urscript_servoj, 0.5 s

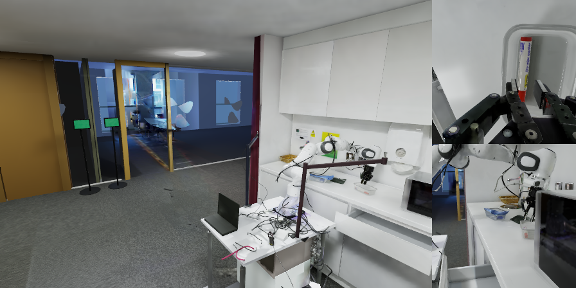R joints -1 42 -29 -71 17 93 75, 621 -235 81, -26 6 -96, 93 -24 -26, 28. Camera -1462 -1264 862, 47 85 -22, 87 -49 0
servoj([-0.0170, 0.7282, -0.5063, -1.2347, 0.3002, 1.6214, 1.3126])
rq_move(173)

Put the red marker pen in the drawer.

servoj([-0.0074, 0.7221, -0.4956, -1.3418, 0.2993, 1.7200, 1.2970])
rq_move(172)
